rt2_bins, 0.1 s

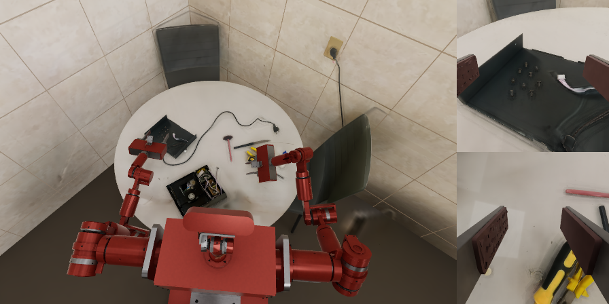R 470 -102 90, 20 54 -82, 94 13 31, 46. L 631 379 87, 93 -11 -36, -12 -99 0, 94. Camera -119 -17 1225, 51 2 -86, 7 -100 3

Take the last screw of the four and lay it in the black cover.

0 128 128 128 128 128 128 128 126 128 132 128 128 128 1
